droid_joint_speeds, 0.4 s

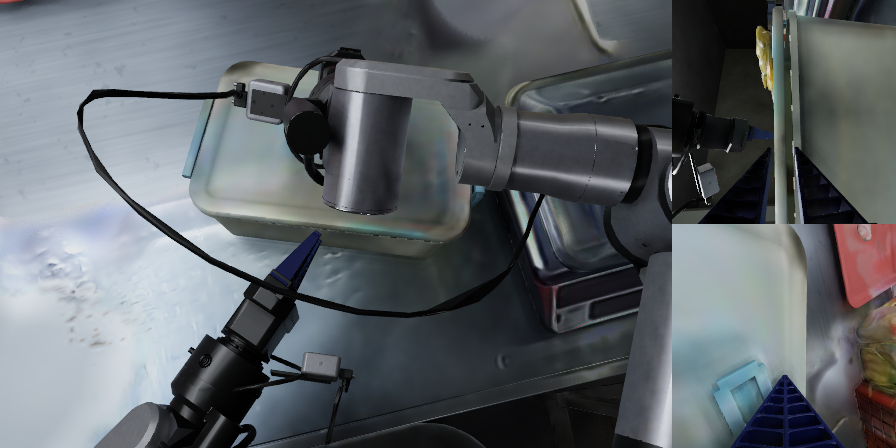R joints -94 -51 70 -99 -62 78 -88, 532 -103 197, 56 5 -83, 79 -31 52, 0. L joints -7 38 -44 -133 -21 19 135, 353 -41 183, 66 -75 -6, -6 3 -100, 25. Camera 176 -25 914, 26 -6 -96, -22 -97 0

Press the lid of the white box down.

[0.01, -0.01, -0.01, -0.01, 0.00, -0.01, 0.00, 1.00, 0.23, 0.11, 0.12, -0.03, -0.05, -0.22, -0.03, 0.74]
